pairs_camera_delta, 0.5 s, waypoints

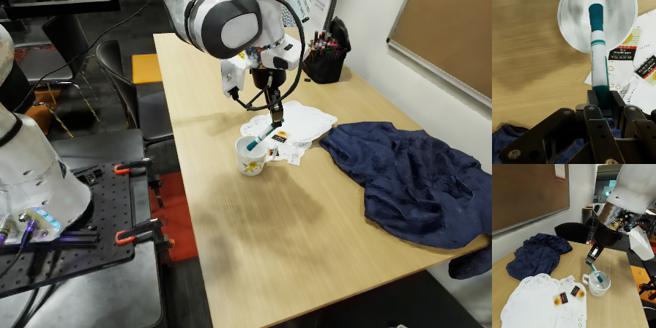R 79 -113 674, 21 65 73, -10 -73 68, 19. Camera 581, 6 -69 -72

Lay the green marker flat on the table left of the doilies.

position x=-5 y=-19 z=-24 rotation rx=-0.1 ry=-1.0 rz=+0.2 grip=-19
